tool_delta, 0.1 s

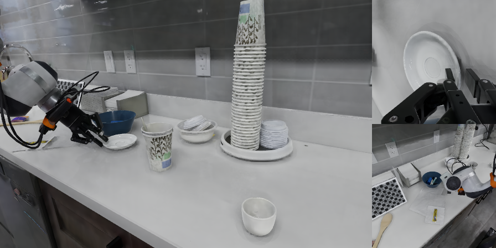R -319 326 800, 66 75 3, -75 66 -7, 23. Camera 349, -2 33 94, 100 5 0

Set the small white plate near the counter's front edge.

R494499503501500503499
